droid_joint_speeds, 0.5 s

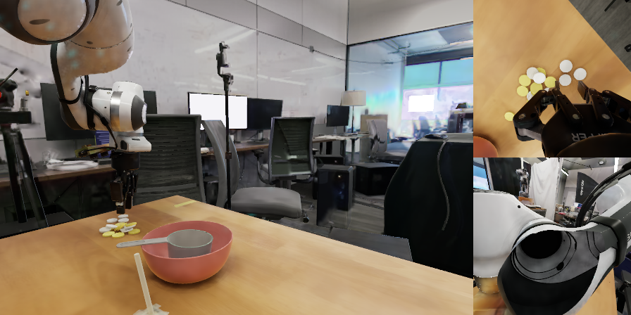R joints -2 64 49 -83 -48 122 102, 565 417 39, -9 5 -99, 70 72 -2, 39. Camera 260 -366 285, 69 71 -14, 72 -69 -2

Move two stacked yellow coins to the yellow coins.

[-0.36, -0.20, 0.15, -0.52, -0.08, 0.12, -0.11, 0.54]
